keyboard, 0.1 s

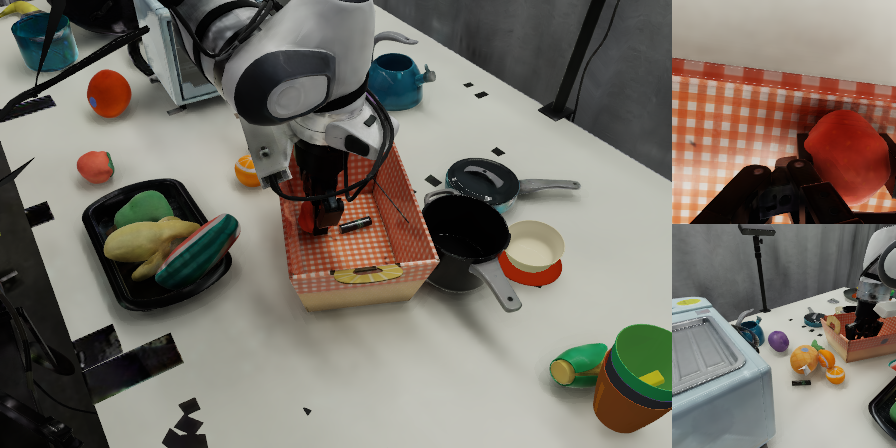R -27 557 593, -9 99 7, -29 -9 95, 43. Camera 585, 0 69 72, 100 0 0

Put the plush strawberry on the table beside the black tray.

> d1 r12 s1 x41
